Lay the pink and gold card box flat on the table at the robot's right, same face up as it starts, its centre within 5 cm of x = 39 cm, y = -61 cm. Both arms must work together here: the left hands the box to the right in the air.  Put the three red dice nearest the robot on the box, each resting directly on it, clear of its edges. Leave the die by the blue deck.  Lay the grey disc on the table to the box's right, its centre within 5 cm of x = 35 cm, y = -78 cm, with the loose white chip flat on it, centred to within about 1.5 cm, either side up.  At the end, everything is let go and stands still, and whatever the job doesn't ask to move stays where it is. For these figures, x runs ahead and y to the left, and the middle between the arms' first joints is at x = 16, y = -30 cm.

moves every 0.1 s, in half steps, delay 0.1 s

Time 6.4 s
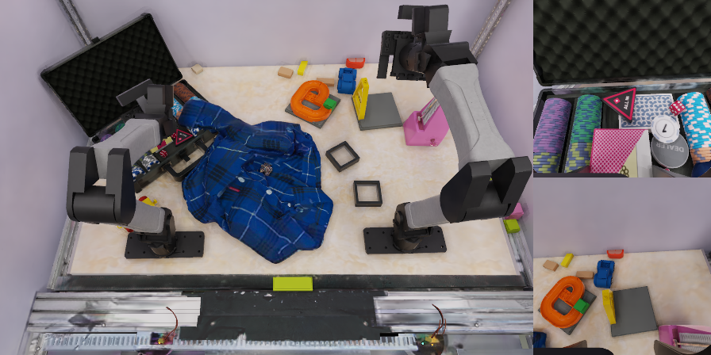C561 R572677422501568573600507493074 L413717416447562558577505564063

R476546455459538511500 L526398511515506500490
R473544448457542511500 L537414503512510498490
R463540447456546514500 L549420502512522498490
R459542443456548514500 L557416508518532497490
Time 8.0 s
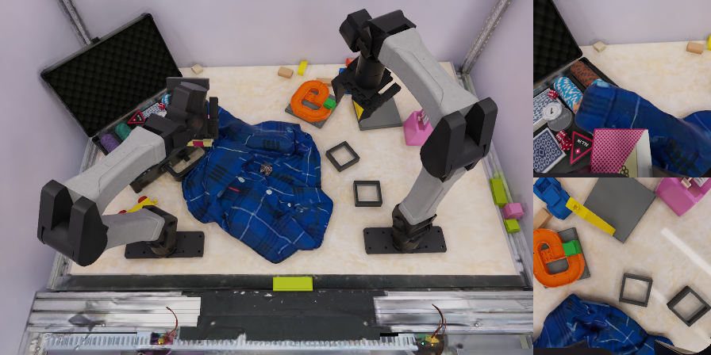C561 R545690404507598517562509422074 L455705407507564577599503488063

R474528462467528508500 L607452500521554485490
R471530461467526508500 L611452499521554485490
R477530465470520505500 L610454497519554486490
R486528469475512501500 L612458497517554486490
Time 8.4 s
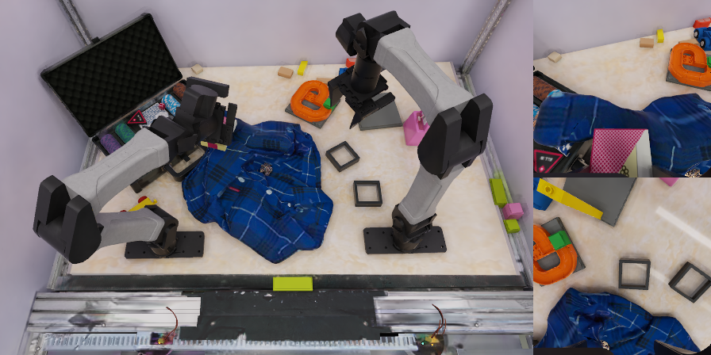C561 R541691402502600510552507415074 L468704404528562573593502463063

R496526472479508498500 L615456498516554485490
R500526473478504496500 L617450499518556484490
R500526473480504496500 L620440501519556481490
R502526472480502496500 L624432501521556479490
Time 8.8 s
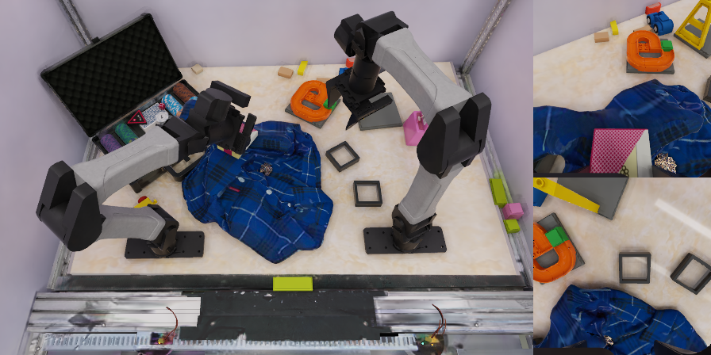C561 R540691402501600508549506413074 L480708400544566561581501441063

R503524476482502495500 L628424502522548476490
R502518480486500496500 L634424498521542475490
R503510489492500496500 L625426499521534475490
R500504494 L624428501521530475490
